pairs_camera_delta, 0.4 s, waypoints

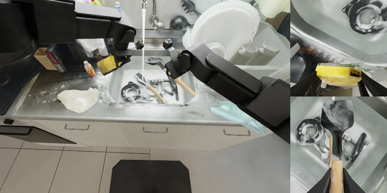R 108 -103 559, -25 14 96, 81 -51 28, 20. L -131 -166 590, -37 43 82, 39 87 -28, 64. Base. Camera 649, -1 -50 -86

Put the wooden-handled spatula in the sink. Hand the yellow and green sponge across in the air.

R: position x=-18 y=-27 z=+30 rotation rx=-0.5 ry=+1.5 rz=+3.4 grip=-20 | L: position x=-1 y=-1 z=-4 rotation rx=+0.3 ry=-2.6 rz=-4.3 grip=-6
